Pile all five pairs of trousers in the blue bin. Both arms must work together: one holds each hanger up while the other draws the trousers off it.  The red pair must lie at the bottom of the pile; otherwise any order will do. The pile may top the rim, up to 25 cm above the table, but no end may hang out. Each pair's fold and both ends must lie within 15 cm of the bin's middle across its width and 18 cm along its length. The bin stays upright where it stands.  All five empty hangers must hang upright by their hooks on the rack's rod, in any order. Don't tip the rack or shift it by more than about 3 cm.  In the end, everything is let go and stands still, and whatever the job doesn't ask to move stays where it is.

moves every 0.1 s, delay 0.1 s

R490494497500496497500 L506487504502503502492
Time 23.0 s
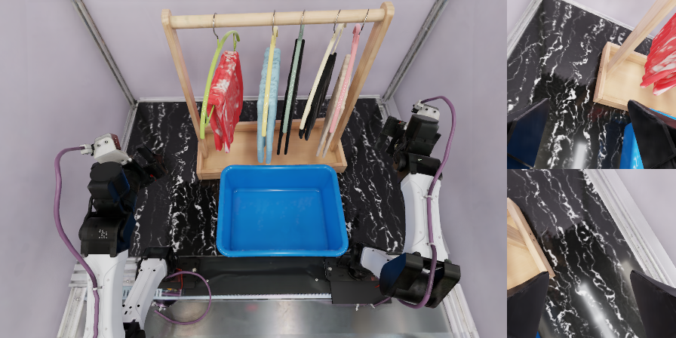C560 R608677376536554576590500457088 L424659350485530594593471524088

R480488493501492494500 L513474509503505503492
R476485491501491492500 L515467510504506504494
R473479488502490490500 L517457512507506504490
R476479486501491488500 L514456510508505505491
R475480485500490487500 L516452510509505506494
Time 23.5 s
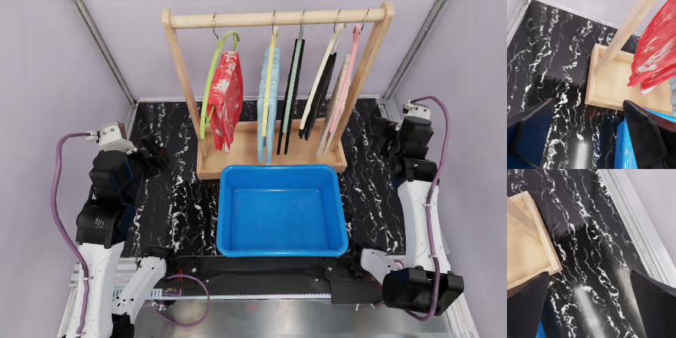C560 R599673373529550581595496468088 L431650354494529596595472515072

R483484488500493489500 L511460508508504506500
R484481488501493488500 L512461508507503506491
R484478487502493488500 L513460508507503506491
R479474486503490487500 L518452510509505507494
R485475488504493489500 L513461507508504506500
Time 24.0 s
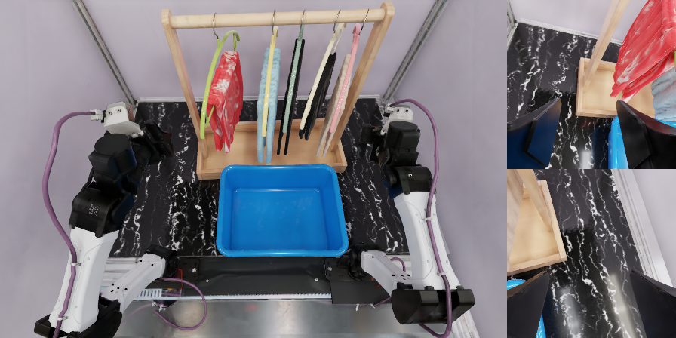C560 R588670369522548585597485483088 L439637359501522598597477504063

R486472488505493489500 L512464507507503506492
R485471488505493489500 L516464508508503506491
R480470487505491488500 L521454508510505506494
R486472488505493490500 L516462506508503505500
R489472488505494489500 L516463509508502505492
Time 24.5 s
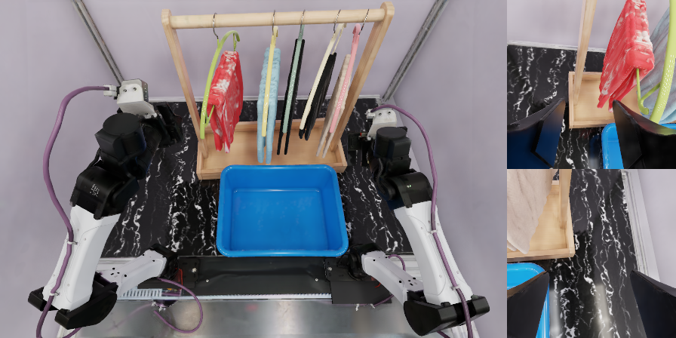C560 R579664365513544589597475498088 L448626364508518598599483495055

R489473487505494489500 L519464510508502506491
R483472486505491488500 L526461512509504507493
R488475488505493490500 L519469509508503506500
R489474487505494490500 L521472511508502505495
R488473486505493489500 L523473512508502505495
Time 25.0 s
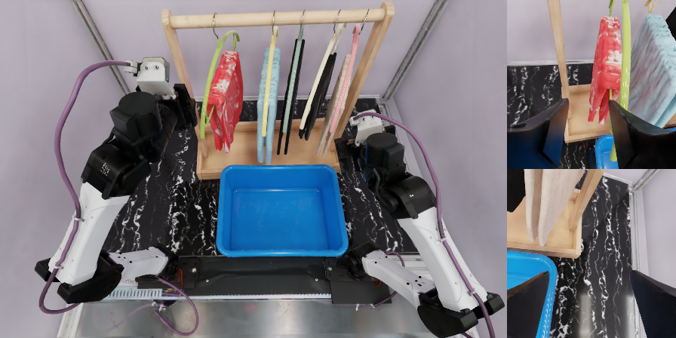C560 R571659361506540591593464510088 L458619369512515598599491489045

R483472485505491489500 L529469514509503505500
R479470483506488487500 L533471517509503505500
R478469481507487486500 L533474518509503506500
R486475486506491488500 L522477511508502503500
R486474485506491488500 L509479505508500501500
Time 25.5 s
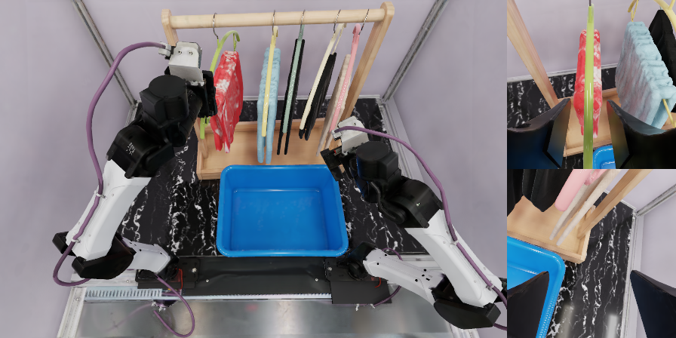C560 R558652354489535593583452528088 L472615377518512598598500482042

R485474484506491487500 L498480499507499499500
R489476486506493489500 L494478496507499498500
R484476485506491488500 L495480495506499498500
R484478485506491486500 L495481495506499497500
R488479487506493489500 L496482495505499497500
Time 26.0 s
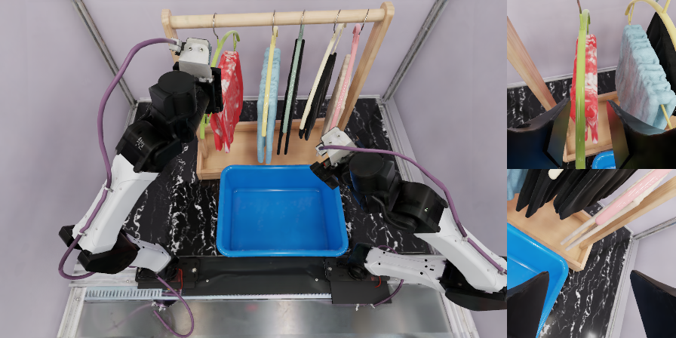C560 R550646348478533592571441538088 L473613377517510598598502483042

R484478485507490489500 L497487496504500498500
R485479484507491487500 L497491496
R489480487507493489500 L498496497
R485477483507490490500
R484479483508490488500 L500502500
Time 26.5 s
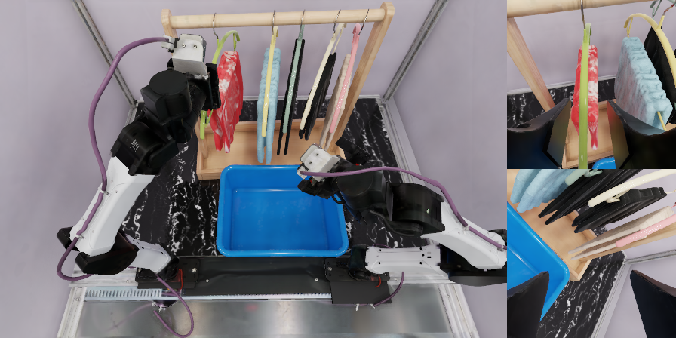C560 R539641341465532588555431547088 L472609376517505598599501483042

R488481485507492490500 L501504501
R485479482508491490500 L502504501
R485481481509491488500 L502504501
R488482483508492490500 L501504501
R486480481508491490500 L501504501
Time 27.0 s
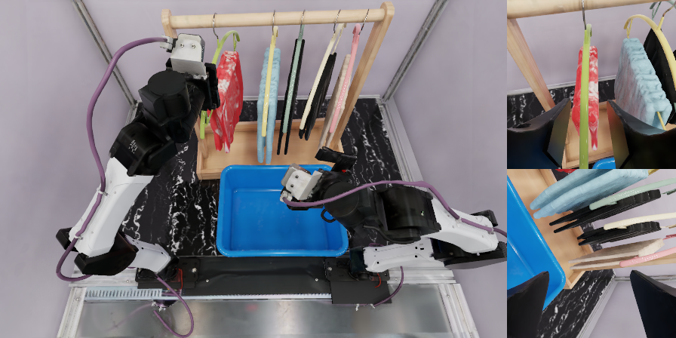C560 R528637332452532581534421552088 L472609376517505598599501483042

R486480481509491489500 L502504501
R488481483508492491500 L502504501
R485483480509490490500 L501504501
R485483479510490489500 L501504501
R488482481509491491500 L501504501
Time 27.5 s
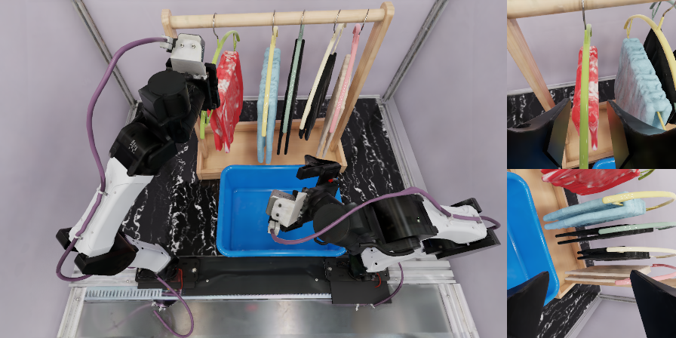C560 R520634323443534575516415550088 L472609376517505598599501483042

R485482478509490490500 L501503501
R485484477510490489500 L500503501
R487484479509491491500 L500502501
R488487480509491491500 L500502501
R492488485509493492500 L500502501
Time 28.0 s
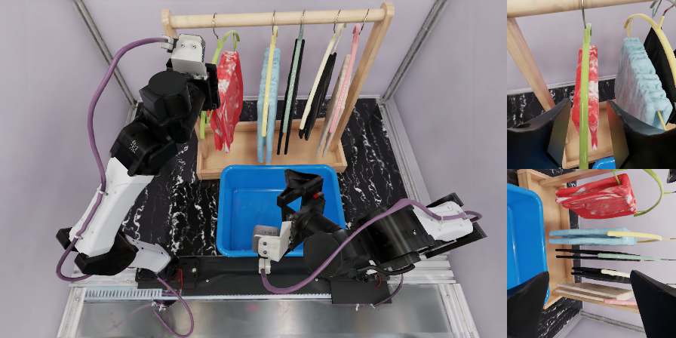C560 R511631312434536566497411545088 L472609376517506598599501483042

R494487485509493493500 L500502501
R495487488508495495500 L500502501
R496489490507496496500 L500502501
R498489493506497497500 L501502501
R499489494505498497500
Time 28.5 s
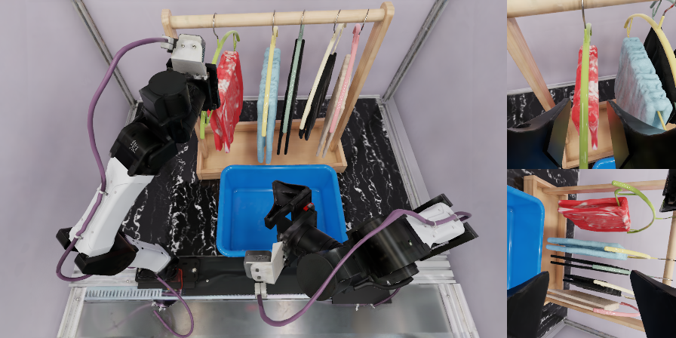C560 R507629306431537562486409539088 L472609376517506598599501483042

R499489495505498498500 L501502500
R499490495505498498500
R499492495505498498500
R500492495504498498500
R501492497504499499500
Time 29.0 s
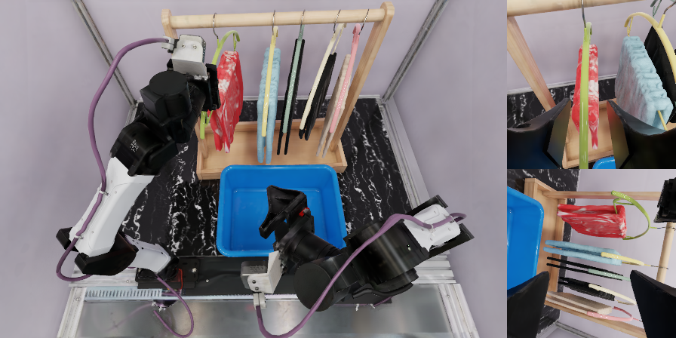C560 R505628303430538560481409536088 L472610376517506598599501483042

R502492499503500500500
R503493501
R504493501
R504493501
R503493501
R503493502
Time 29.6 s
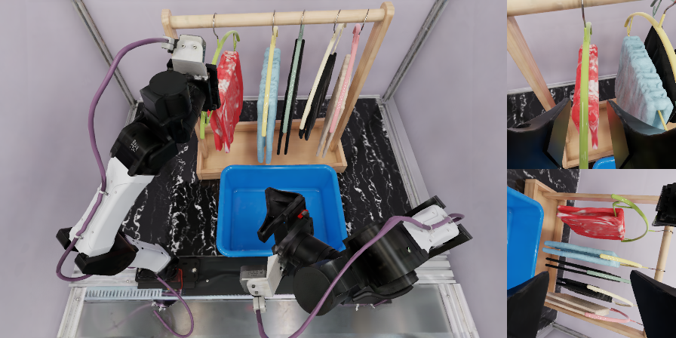C560 R505628302429538559480408535088 L472610376517506598599501483042

R503494502
R502496502
R501498501
hold
hold
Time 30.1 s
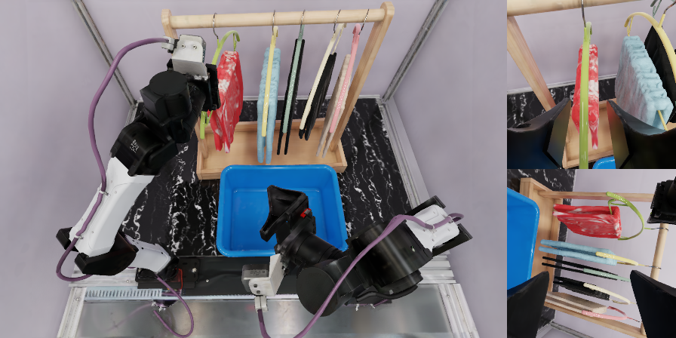C560 R505626303429536561481408533088 L472610376517506598599501483042

hold
hold
L500506512
L501511524
L503516534
L503513541502502498500
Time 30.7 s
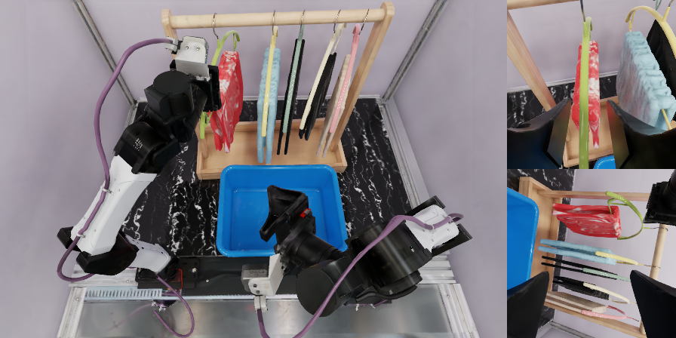C560 R505626303430536561481408533088 L471615381516510598599503484042

L505509538504503497500
L506503533505503496500
L507497524507503496500
L507493519507503496500
L504490512506502497500
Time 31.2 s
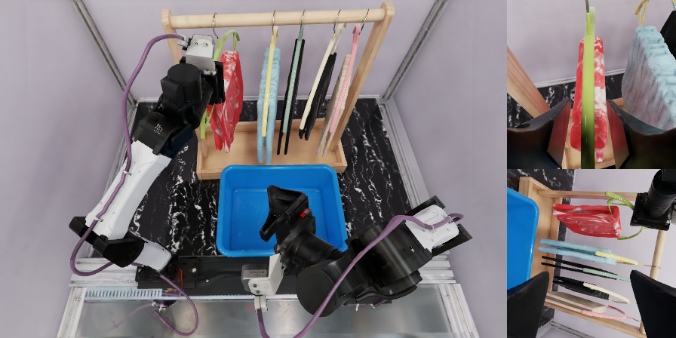C560 R505626303430536561481408533088 L473623392517511598598502482042

L502488509506501497500
L500488505505501498460
L499487504505500498460
L498489503504500498474
L498489503504500498491
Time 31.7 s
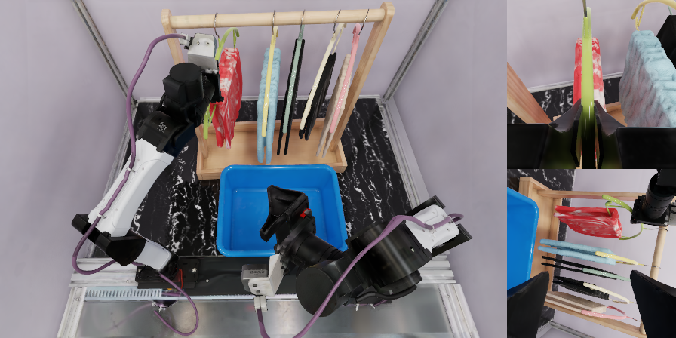C560 R505626303430536561481408533088 L474623394518510598598501482011

L498489503504500498491
L499489503504500499491
L498482500504500499491
L498475498504499498491
L497468493503499498491
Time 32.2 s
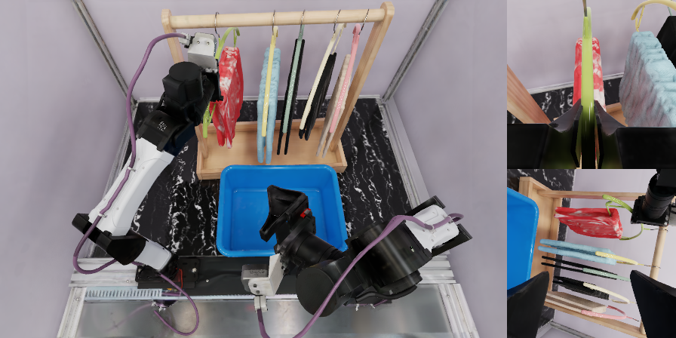C560 R505626303430536561481408533088 L474622395519510598598502481011

L496463489503499498491
L495466487504500497491
L495469487506500496491
L496473489507500496491
L496473490507500496491
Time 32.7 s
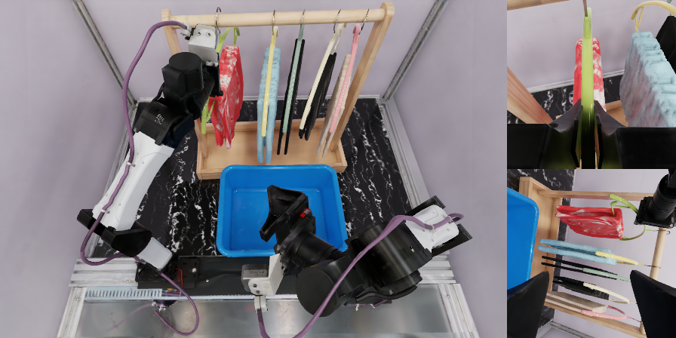C560 R505626303430536561481408533088 L474620395519513597598503481011

L496473490507500496491
L496473490507500495491
L496474490507500495491
L496475491506499496491
L495476492506499496491
L495477493506499496491
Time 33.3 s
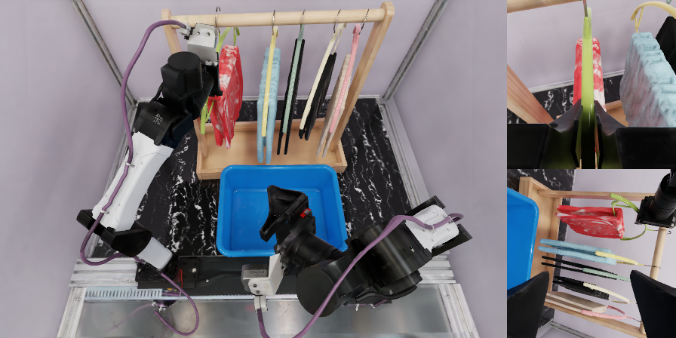C560 R505626303430536561481408533088 L474618394519513597598503480011

L496481496506499496491
L497483497506499496491
L497483497506499496491
L497484498505499496491
L498486500505499496491
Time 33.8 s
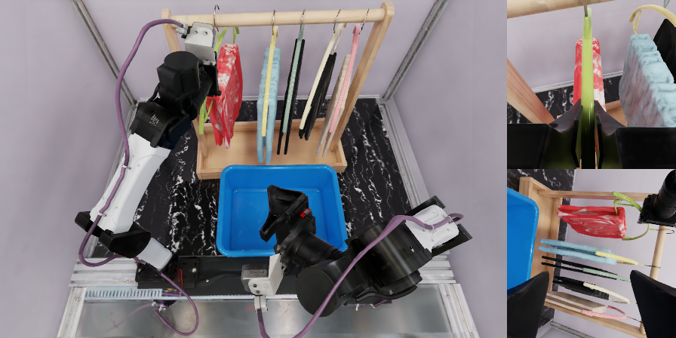C560 R505626303430536561481408533088 L473616392519511598598503480011

L499490503504499497491
L502495504503499498491
L504504505
L506511505497501502491
L504511506497501502491
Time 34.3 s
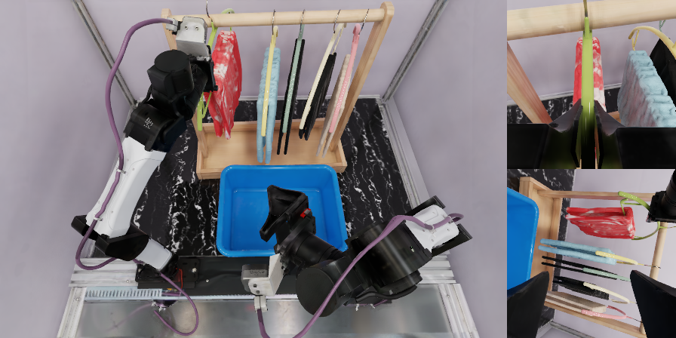C560 R505626303430536561481408533088 L472610391518504598598500482011

L504511506497501501491
L505511505497501501491
L506511504497501501491
L506511504497501502491
L505510505497501502491
L503510504497501502491
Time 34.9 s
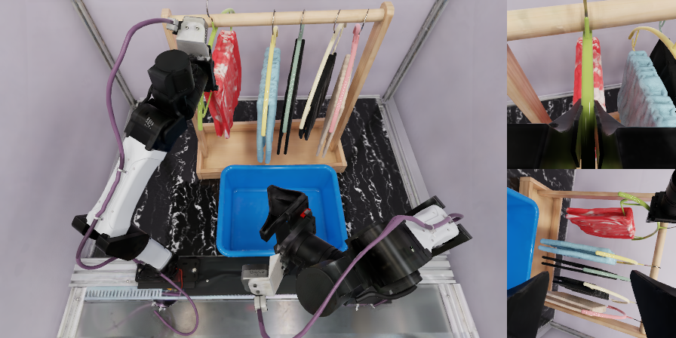C560 R505626303430536561481408533088 L472610391518504598598500482011

L503510503497501502491
L504510503497501502491
R494507510498501499500 L502508496497501502491
R489514520497503498500 L501506488497501502491
R485519525496503498500 L498506481
R485519527496503498500 L496506475497500502491
R490510516497500501500 L491507463
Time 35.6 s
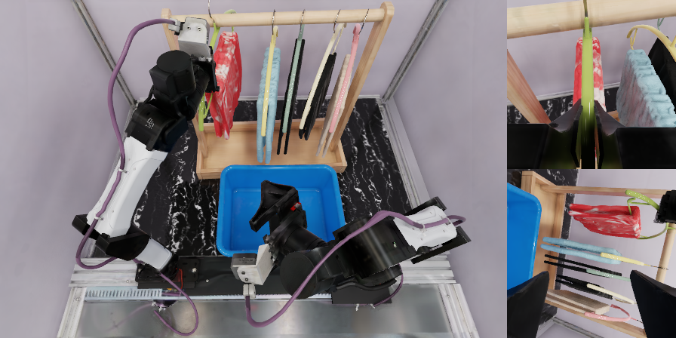C560 R502632309434541564479409537088 L474613391519506598598501481011

R494502507497498503500 L484502451
R499498502498498503500 L474495442499500500491
R501496501499499503500 L467488439499502499491
R502497502 L464489445498502499491
R503497502 L465494448497503500491
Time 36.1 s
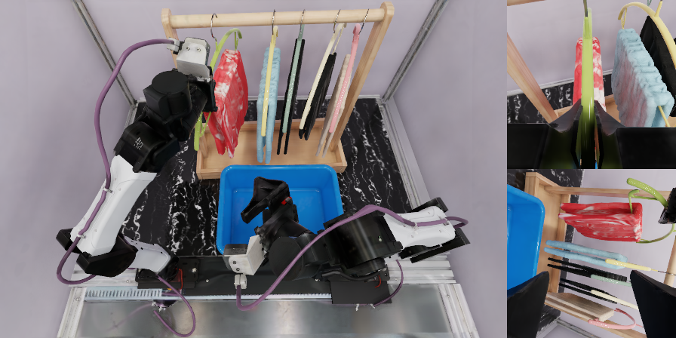C560 R500633311434542562480410539088 L470612375523507597597501477011

R503498503 L470501450496505502491
R502499502 L473504450495507503491
L479505460495507503491
L479504458496508503491
R499502500 L477502456496508502491
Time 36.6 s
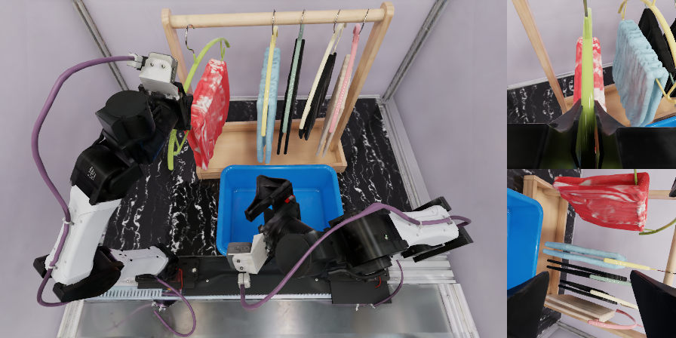C560 R500632311432540562481410539088 L462610361528510596596501472011

R499502500 L474500450497508502491
L475497456499507501491
L472497454500506500491
L471499454500505500491
L470503452499505501491
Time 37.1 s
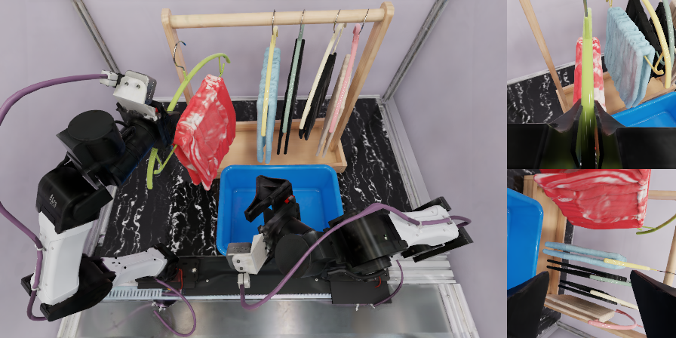C560 R500632311432540562481410539088 L456609348536510593593501463011

L475504461498504502491
L474505460499504502491
L475507459499504502491
L474511455498505502491
L478510461498504502491
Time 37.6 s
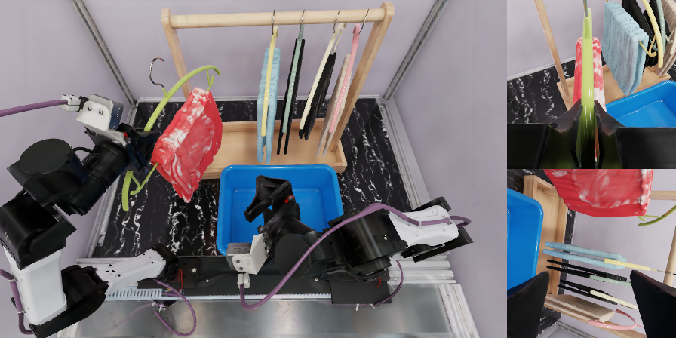C560 R500632311432540562481410539088 L447609335540510591591500459011

L478510459499505502491
L480512457500506502491
L481515454499508503491
L483515462499506503491
L489515459499508503491
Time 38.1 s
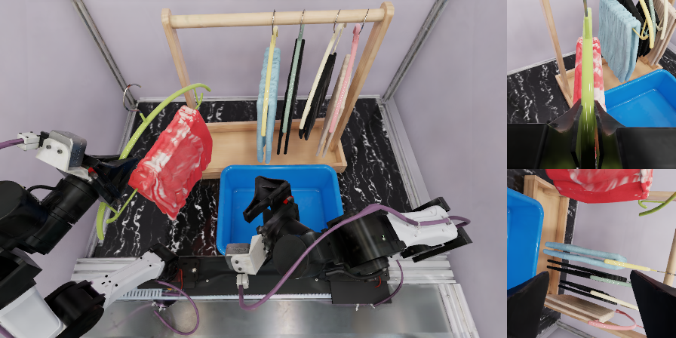C560 R500632311432541562481410538088 L439611320544507590590499456010

L496517457499511503491
L501518454498513504491
L514516455499515503491
L527513458499517503491
L538512462499519503491
